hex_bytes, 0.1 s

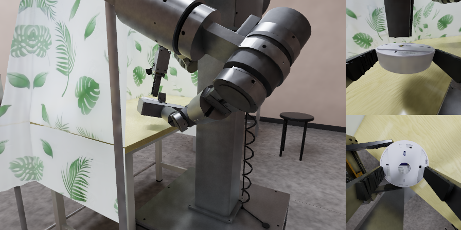R -74 134 931, -20 98 -8, -16 5 99, 68. L -75 174 904, -32 0 95, 93 22 31, 93. Camera 278, 0 24 97, 100 0 0

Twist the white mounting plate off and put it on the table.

8058058118008008004BF8008008008008008002C9
